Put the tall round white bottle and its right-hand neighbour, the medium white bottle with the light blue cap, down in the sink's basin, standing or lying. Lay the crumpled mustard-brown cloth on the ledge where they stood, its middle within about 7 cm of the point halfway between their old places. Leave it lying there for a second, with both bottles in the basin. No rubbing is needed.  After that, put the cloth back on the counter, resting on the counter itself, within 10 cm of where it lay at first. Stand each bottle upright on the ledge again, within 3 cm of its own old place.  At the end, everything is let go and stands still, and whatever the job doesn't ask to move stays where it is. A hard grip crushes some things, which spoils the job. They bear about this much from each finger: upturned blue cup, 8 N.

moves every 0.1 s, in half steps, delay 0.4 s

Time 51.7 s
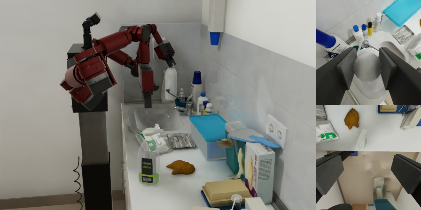C520 R483617564503600499515499401078e435560519 L520630779546584471446500416031e460632798

L482626485
L482622485
L484604486
L485586488500502500490e449550477
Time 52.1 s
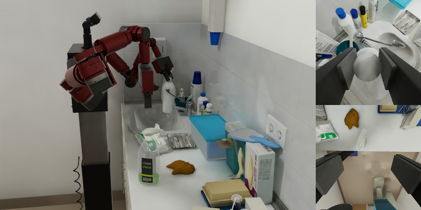C520 R483617564503600499515499401078e435560519 L517654776543584468439501421031e451651798

L491556491e467532477
L493534491
L496514497
L498504500
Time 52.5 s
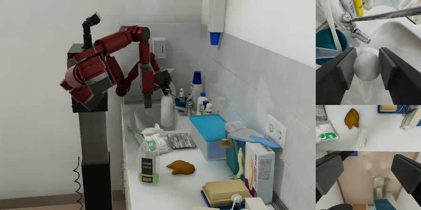C520 R483617564503600499515499401078e435560519 L514677774543584468438501421032e438665796

hold
hold
L500510500
L500522502502500500490
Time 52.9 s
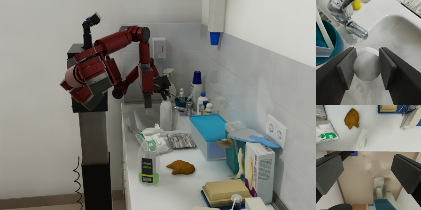C520 R483617564503600499515499401078e435560519 L513683772543584467438501422032e433669794

L500524502
L500520502
L500516502
L498514502
L500508500500500502527e500502488
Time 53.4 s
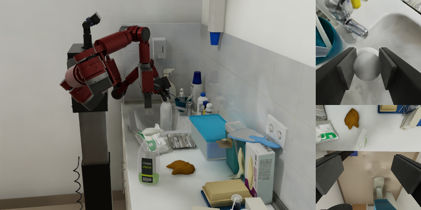C520 R483617564503600499515499401078e435560519 L513687773543585468438502422032e432670794

L500504500500500502527e504500488
L500500498500500500520
hold
hold
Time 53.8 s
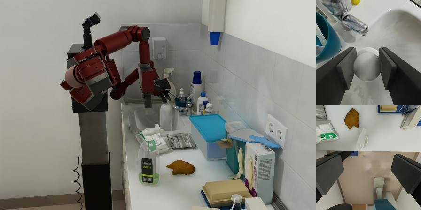C520 R483617564503600499515499401078e435560519 L513689773542585468438502422034e431671793

hold
hold
hold
hold
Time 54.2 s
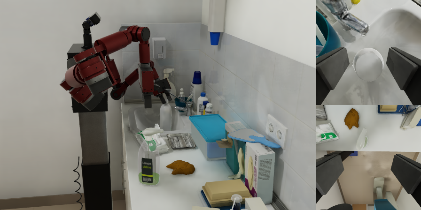C520 R483617564503600499515499401078e435560519 L513689773542585468438501422058e431671792

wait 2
L500482500
L500466500
L508428503500496500500
L509396505500492500500
L528380516502480500500
L541382524503470504500
L554398519502466502500e572418475
L565414513500464498500e556428471
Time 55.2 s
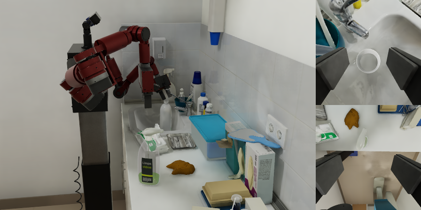C520 R483617564503600499515499401078e435560519 L513676774541586470440501420058e439664792

L581440497497460492500
L597460486496458485500
L608486478496460483493
L616500475496460481493
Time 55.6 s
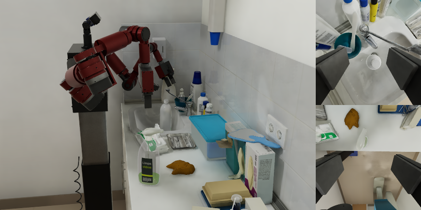C520 R483617564503600499515499401078e435560519 L523656778545587482462501407058e453651788

L606526476498466486500
L594548478500472488500
L573554483501480492500
L556552487501486494500
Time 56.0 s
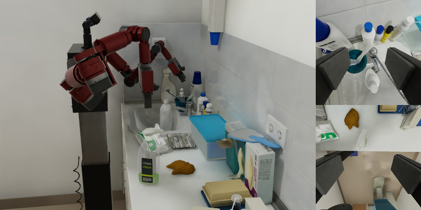C520 R483617564503600499515499401078e435560519 L547651775560580497494500400052e458644782

L537536493501490496500
L521522495
L510508497
hold
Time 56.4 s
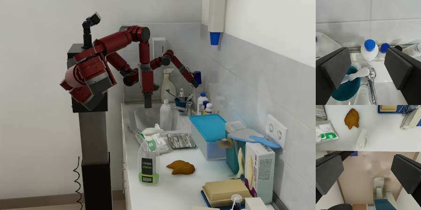C520 R483617564503600499515499401078e435560519 L563660772566575506509500400052e459641777

hold
hold
L508508501
L514518502500498500500
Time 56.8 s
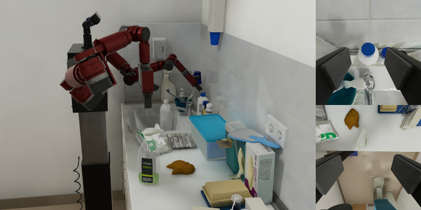C520 R483617564503600499515499401078e435560519 L567664771566575508512500401052e460639776

L526530503
L534540504
L529534506
L524528505
L518518504
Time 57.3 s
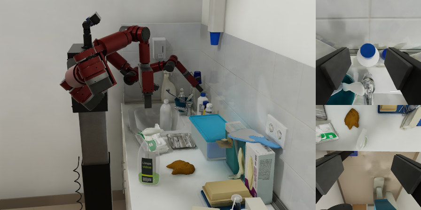C520 R483617564503600499515499401078e435560519 L569667771566574509513500401052e460638776

L512512504
L508506501500500498460
L502502500500500500460
L500502500500500500464
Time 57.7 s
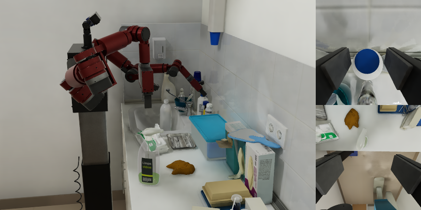C520 R483617564503600499515499401078e435560519 L575674772566575509513500401052e462633776

L500500500500500500467
L498502500500500500467
L500500502500500500467
hold
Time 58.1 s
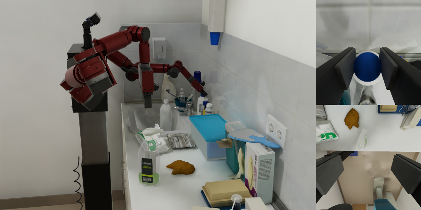C520 R483617564503600499515499401078e435560519 L577675772567574509513500401034e463631776

hold
hold
hold
R503500504500510500500 L500486500
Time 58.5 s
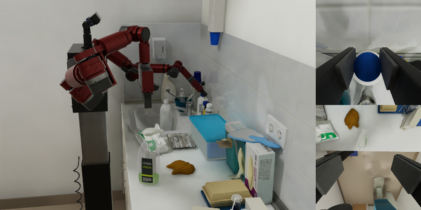C520 R483617564503600499515499401078e435560520 L577675772567574509513500401034e463631776

R507502511500520500500 L500470500
R515504522500540500500 L500444500
R522504531502558500500e504456543 L500426498
R526506536502564500500e505450551 L502398498
R528502534498570500500 L502378498
R527504538500570502500 L502374498
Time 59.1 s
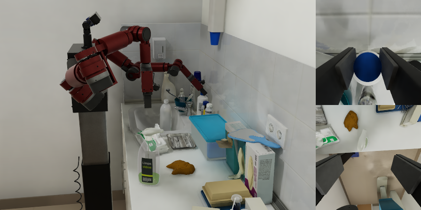C520 R485617566502600499497499400078e436557522 L576670772566575509513500401034e464628776

R527506538500568502500 L502380498
R528510536500568500500 L497402494
R526512536500570500500 L491420489
R524516535500570502500 L474450470
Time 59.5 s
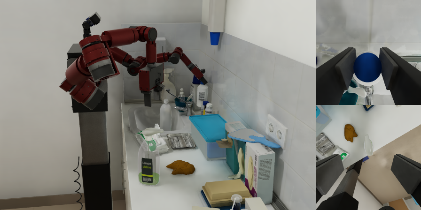C520 R490618573501600500453500412078e439550530 L576651772566575509513500401034e466620776

R526520536500568502500 L457468456500500500490
R526524536500568500500 L438490433498500502490
R524528535498570500500 L422494417500500502490
R524532533498570502500 L415504412499500504490e487556462
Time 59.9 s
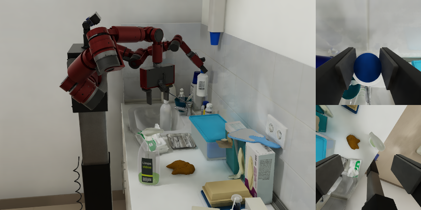C520 R496620581501600500414501449078e444545540 L574632770566574509513500401034e467609774

R524534531500568500500 L411508412497500504490e485548464
R522538531500568500500 L407522427497494506490
R522542531498570502500 L402534435497488508490
R522548529498570502500 L401546443497484508490
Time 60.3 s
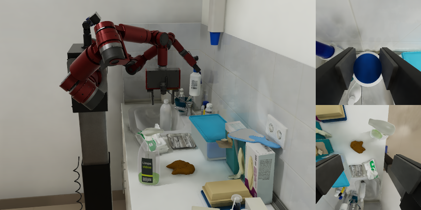C520 R502626590500600500400500508078e449542552 L557630754564576510515501401034e464620766

R520552529498568500500 L400552450497482510490e475550473
R519558527498570500500 L408566464497482510490e477552489
R517562524500570502500 L422574478499480506490
R515570522500568502500 L439594492497478506490
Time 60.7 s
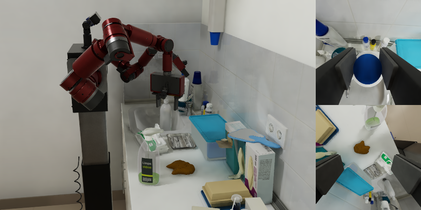C520 R507635597500600501419500558078e454541563 L536636741559579515524500403034e460631758

R513578522498568500500 L451608502497478504490
R510590517498568502500 L460616513499478504490e461574521
R510600513498570502500 L463620517499478504490e458570527
R507606511498568502500 L470620526500476502490
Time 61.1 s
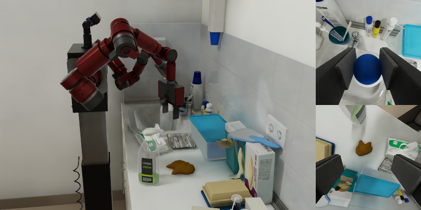C520 R511646602500600501454499589078e460543573 L521649737553582521537500407034e454642754

R503608510498566502500e553558529 L470620530500476502490
R503592506500554502500e547554514 L482606546497478504490
R499576508502542502500 L494596560496480503490
R499550504498530500500 L504572563496484501490
